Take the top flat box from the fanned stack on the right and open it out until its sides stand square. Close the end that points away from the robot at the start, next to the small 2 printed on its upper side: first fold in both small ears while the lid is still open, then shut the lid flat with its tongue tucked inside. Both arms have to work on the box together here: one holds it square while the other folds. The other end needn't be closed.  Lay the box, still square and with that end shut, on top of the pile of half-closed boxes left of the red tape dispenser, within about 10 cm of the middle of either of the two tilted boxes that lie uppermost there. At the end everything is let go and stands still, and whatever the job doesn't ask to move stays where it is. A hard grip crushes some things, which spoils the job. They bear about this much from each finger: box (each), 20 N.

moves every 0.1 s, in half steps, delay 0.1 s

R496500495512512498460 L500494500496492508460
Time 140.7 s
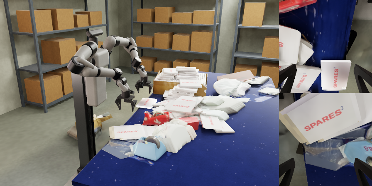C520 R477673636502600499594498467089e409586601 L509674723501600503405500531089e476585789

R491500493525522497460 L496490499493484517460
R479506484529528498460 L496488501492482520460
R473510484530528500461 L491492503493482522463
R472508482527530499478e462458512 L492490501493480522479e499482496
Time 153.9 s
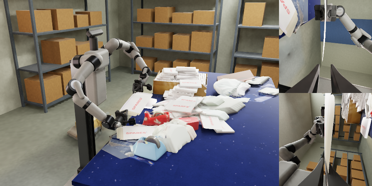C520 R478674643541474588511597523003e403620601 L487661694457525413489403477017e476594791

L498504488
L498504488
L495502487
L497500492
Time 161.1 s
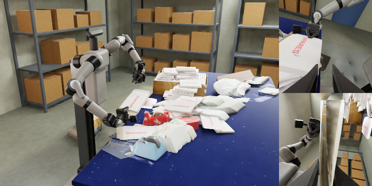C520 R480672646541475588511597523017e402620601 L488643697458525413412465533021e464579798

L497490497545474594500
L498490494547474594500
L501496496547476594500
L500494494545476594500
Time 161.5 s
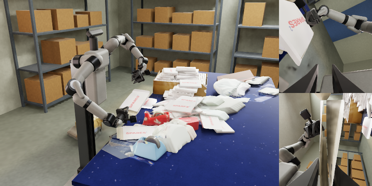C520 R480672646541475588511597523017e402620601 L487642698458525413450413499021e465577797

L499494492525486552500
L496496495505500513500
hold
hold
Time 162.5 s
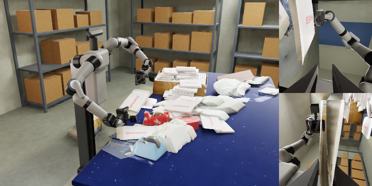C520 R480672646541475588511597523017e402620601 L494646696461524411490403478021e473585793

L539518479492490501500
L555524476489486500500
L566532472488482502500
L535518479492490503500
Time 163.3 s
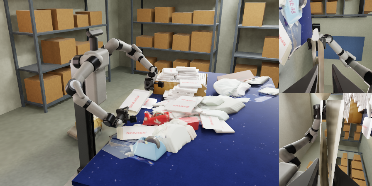C520 R480672646541475588511597523017e402620601 L513654687475514404494401487021e482600787

L546514445494490502500
L534506454496494499500
L516504467497486499500
L509504473497478499500
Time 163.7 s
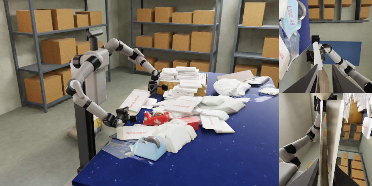C520 R480672646541475588511597523017e402620601 L521656678481511402495401490021e485606781

L490504489500482500500
L480504503500488500500
L485502512500492500500
L488502509
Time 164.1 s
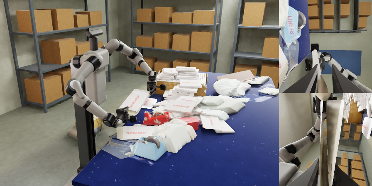C520 R480672646541475588511597523017e402620601 L520656676491510401495401490021e483605784

L488502507
L489500504
L489502504500502500500
L489502504500506500500
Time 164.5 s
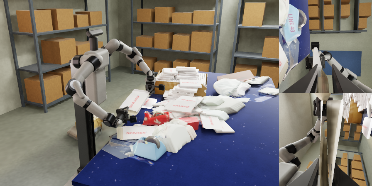C520 R480672646541475588511597523017e402620601 L517657677492510401495401490021e482605785

L488504502501514502500
L485502499501522504500
L488500491501526502500
L493494488498524501500
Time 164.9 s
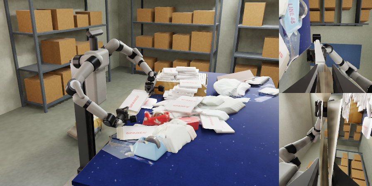C520 R480672646541475588511597523017e402620601 L514658678480511403496401489021e483606783

L498496488500516500500
L495498487500512500500
L496494501496510501500e504514492
L498490518495508504500
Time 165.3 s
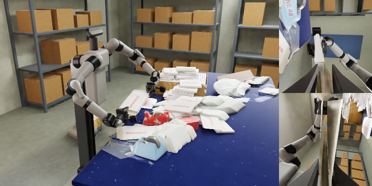C520 R480672646541475588511597523017e402620601 L514658677470512405495401489021e486608780

L474494535499508503500
L453498547503510501500
L443496553504512501500
L462500535504508501500
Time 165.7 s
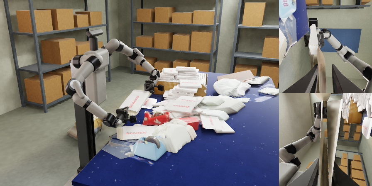C520 R480672646541475588511597523017e402620601 L510656682464510407495400491021e485607782

L460500530503506501500
L443500531501508502500
L431502540501508502500
L461504527
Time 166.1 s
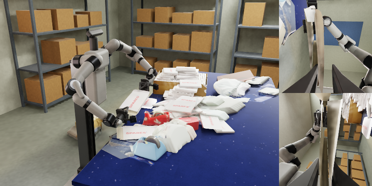C520 R480672646541475588511597523017e402620601 L498655689456511411495401490021e481601788

L462500524500504500500
L446500526500510500500
L431500533501512502500
L459502523
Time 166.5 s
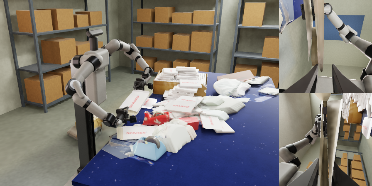C520 R480672646541475588511597523017e402620601 L487655695451511414495401490021e477597791

L479502501500506500500
L484502485500510500500
L493498481501518502500
L509496484501524502500
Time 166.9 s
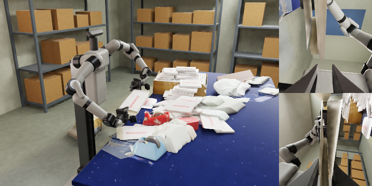C520 R480672646541475588511597523017e402620601 L481656695445511417496401490021e477597792

L522494485499518498500
L514494484497512499500
L509498490498506501500
L513498489
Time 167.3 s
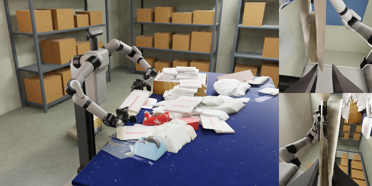C520 R480672646541475588511597523017e402620601 L484656693436511424495401490021e481603787

L511498490
L509500490
L509500490499494498500
L510500488499488498500
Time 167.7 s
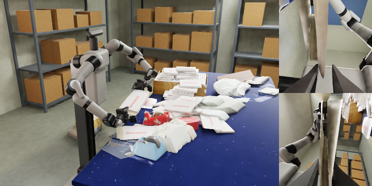C520 R480672646541475588511597523017e402620601 L486656692436510424496401490021e482604785

L508500487499484498500
L501504491499484498500
L497502492499488498500
L496502495499488498500
